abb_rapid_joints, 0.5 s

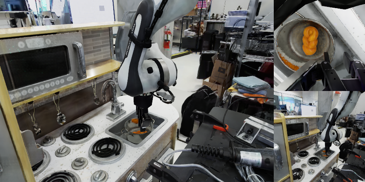R joints -1 55 -8 -110 20 168 -76, 578 -123 32, 6 -5 -100, -78 62 -8, 32. Camera 202 393 471, 56 -72 -40, -79 -62 0
MoveAbsJ [-0.9,55.2,-8.2,-110.3,19.9,168.4,-76.1], vmax, fine, tool0;
g_MoveTo 31.9;

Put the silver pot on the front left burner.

MoveAbsJ [-2.3,61.4,-7.0,-105.1,20.0,169.8,-76.2], vmax, fine, tool0;
